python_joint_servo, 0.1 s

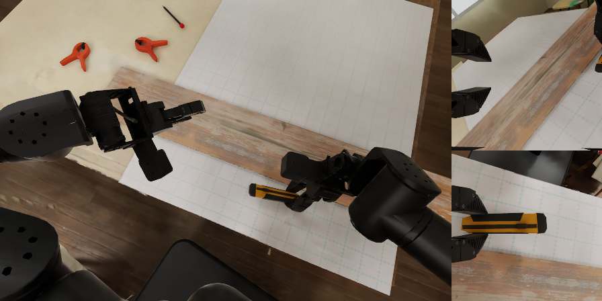R joints -76 -32 92 -106 -20 49 63, 381 1 59, -18 22 -96, 92 40 -8, 31. L joints -62 112 -79 -152 -33 16 -35, 386 309 217, 75 -13 -65, -44 64 -63, 44. Camera 142 56 792, 32 21 -92, 55 -84 0
right.servo_j([-1.323, -0.559, 1.612, -1.857, -0.351, 0.847, 1.095])
right.gripper.move(0.031)
left.servo_j([-1.091, 1.963, -1.373, -2.658, -0.569, 0.284, -0.602])
left.gripper.move(0.044)

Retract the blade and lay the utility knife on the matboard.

right.servo_j([-1.361, -0.605, 1.696, -1.951, -0.263, 0.840, 1.083])
right.gripper.move(0.000)
left.servo_j([-1.103, 1.998, -1.362, -2.640, -0.544, 0.237, -0.580])
left.gripper.move(0.045)
